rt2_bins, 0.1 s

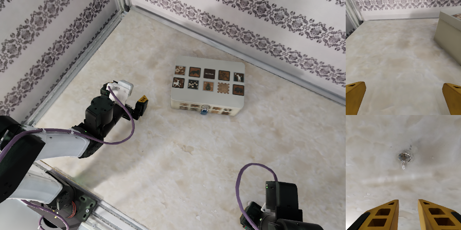R 214 -219 70, 2 0 -100, -10 -99 0, 20. L 385 297 63, 92 9 -39, 7 -100 -6, 93. Camera 164 12 752, 30 16 -94, 49 -87 1

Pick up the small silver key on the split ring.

0 129 129 122 128 119 131 200 128 128 128 128 128 128 0
